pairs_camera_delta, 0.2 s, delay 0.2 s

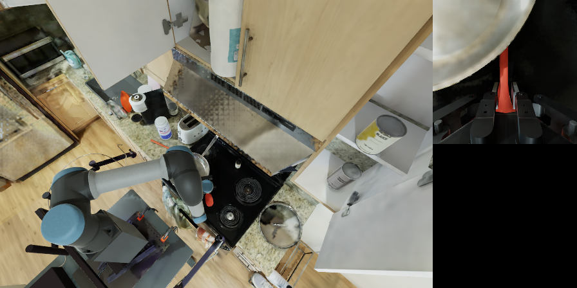R -67 334 1475, -4 29 96, 99 -15 9, 17. Camera 1444, 0 -53 -85

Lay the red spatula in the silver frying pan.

position x=+7 y=+6 z=-5 rotation rx=+0.1 ry=+3.7 rz=+5.9 grip=-17
